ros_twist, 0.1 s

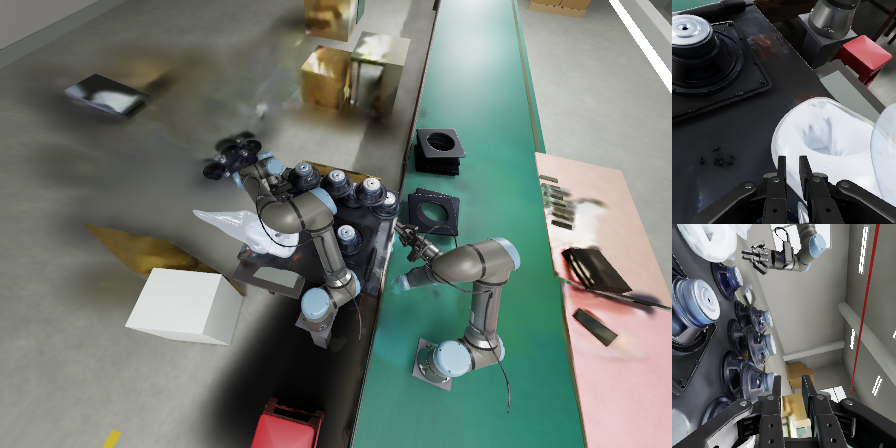R 475 52 249, 44 90 0, 22 -11 97, 24. L 396 626 170, -40 -45 -80, -87 47 16, 16. Camera -263 91 1304, 51 19 -84, 37 -93 1

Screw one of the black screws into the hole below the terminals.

right_twist: {linear: {x: 0.000, y: 0.000, z: 0.000}, angular: {x: 0.00, y: 0.00, z: 0.00}}
right_gripper: {position: 0.024}
left_twist: {linear: {x: 0.040, y: -0.009, z: -0.055}, angular: {x: 0.24, y: -0.16, z: -0.10}}
left_gripper: {position: 0.017}
